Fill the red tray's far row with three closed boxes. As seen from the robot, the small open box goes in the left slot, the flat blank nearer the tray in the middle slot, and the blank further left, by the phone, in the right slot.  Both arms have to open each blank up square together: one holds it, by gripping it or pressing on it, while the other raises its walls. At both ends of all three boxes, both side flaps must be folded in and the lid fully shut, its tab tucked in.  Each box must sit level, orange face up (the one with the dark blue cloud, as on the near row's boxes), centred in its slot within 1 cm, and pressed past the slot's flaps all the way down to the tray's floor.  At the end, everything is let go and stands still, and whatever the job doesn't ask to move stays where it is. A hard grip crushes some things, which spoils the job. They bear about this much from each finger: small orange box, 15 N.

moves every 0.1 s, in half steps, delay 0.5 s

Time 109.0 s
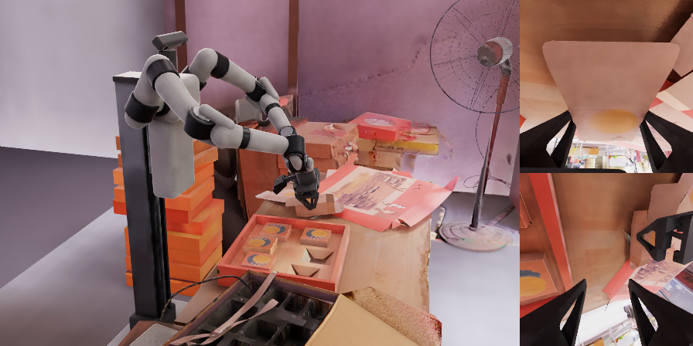C520 R545681669528589534513461591058e459604631 L546701708534594498507499600081e497611782

hold
hold
R494490502504504501500 L500490500
R489480504511508502500 L500478500
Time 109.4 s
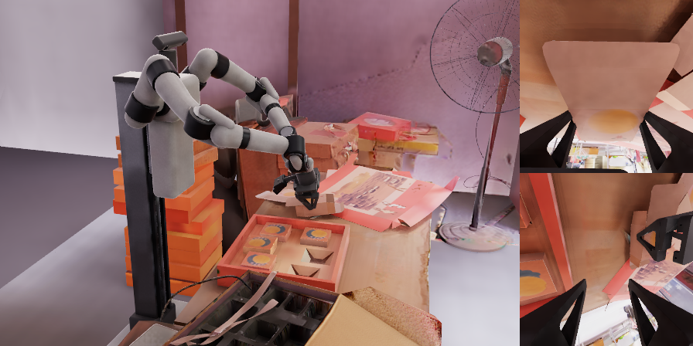C520 R545681669528589534513461591058e459604631 L546701708534594498507499600080e497611782

R484476504511508502500 L501468502
R484476504510508503500 L503462501
R488486502505504502500 L503472503
R486488503504506505506 L505478502504504494500
R481484507508508505506 L503480503504508488500
R481478507508510505500 L503476501505510483500
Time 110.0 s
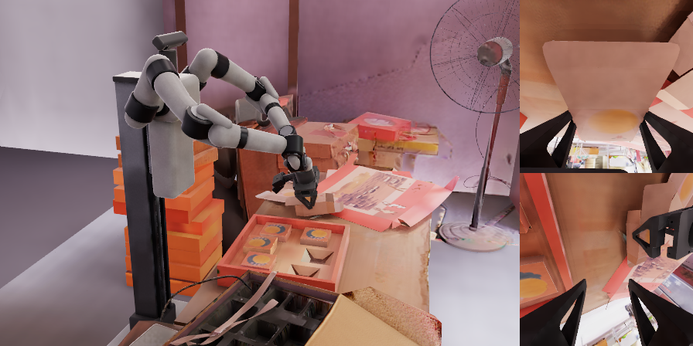C520 R544678670529588538516456588058e457603629 L546699708534594497507500600080e497610783

R482480502506512506500 L499480504505510485500
R486490503503506503500 L503486503505506490500
R487488505503506503500 L507482502500506489500
R484484508505510507500 L503480501500510487500
